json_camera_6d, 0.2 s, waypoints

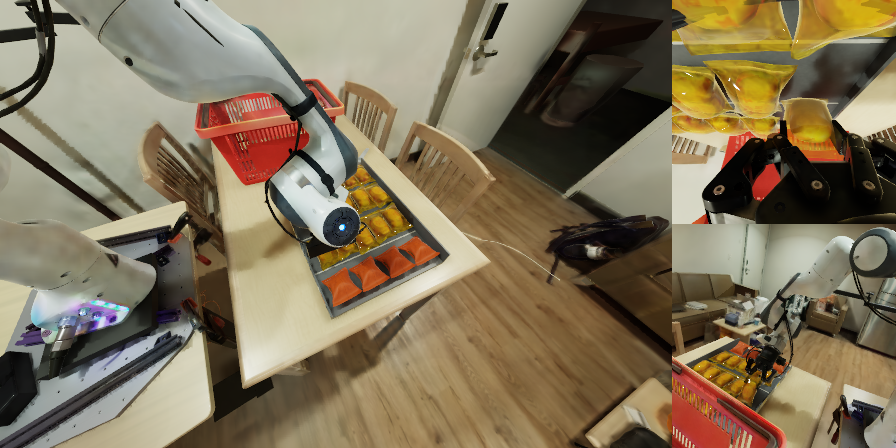R -87 -47 661, -28 -15 95, -92 33 -22, 52. Camera 575, -1 -61 -80
{"arm": {"position": [-0.087, -0.047, 0.661], "rotation": [0.278, 0.932, 0.234, -0.918, 0.330, -0.222], "gripper": 0.052}}

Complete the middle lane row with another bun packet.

{"arm": {"position": [-0.091, -0.035, 0.672], "rotation": [0.276, 0.943, 0.187, -0.917, 0.317, -0.242], "gripper": 0.051}}
